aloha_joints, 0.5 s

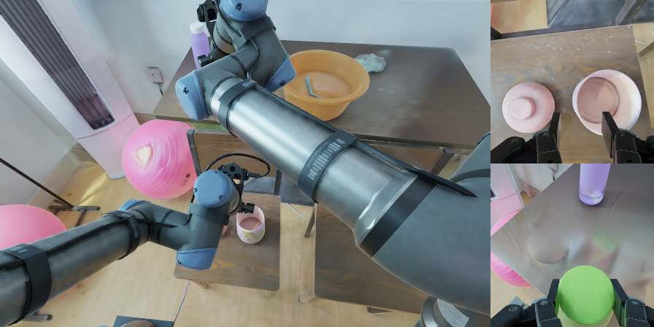R joints -46 -114 -72 -45 82 8, 694 139 533, 55 34 -77, 53 -85 0, 48. L joints -103 -91 -139 -22 92 -5, 395 80 225, 31 -4 -95, -15 -99 0, 40. Camera 74 -9 923, 58 8 -81, 9 -100 -4
[-1.794, -1.586, -2.429, -0.381, 1.599, -0.089, 0.46, -0.798, -1.985, -1.259, -0.781, 1.437, 0.144, 0.55]

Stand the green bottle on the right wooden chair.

[-1.794, -1.586, -2.429, -0.381, 1.599, -0.089, 0.45, -0.798, -1.980, -1.207, -0.838, 1.439, 0.141, 0.09]
